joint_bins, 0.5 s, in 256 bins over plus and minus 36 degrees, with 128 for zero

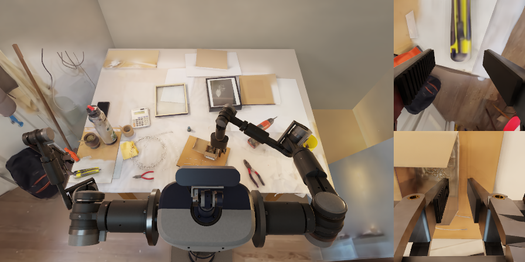R joints -29 88 26 -76 54 103 81, 438 -80 51, 1 0 -100, -32 -95 0, 25. L joints -106 -60 61 -109 -31 136 90, 320 706 105, 3 -7 -100, -97 -25 -1, 60. Camera -165 15 1293, 52 2 -85, 1 -100 -1

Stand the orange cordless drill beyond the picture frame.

139 128 135 122 136 142 133 115 128 128 128 128 128 128 128 210
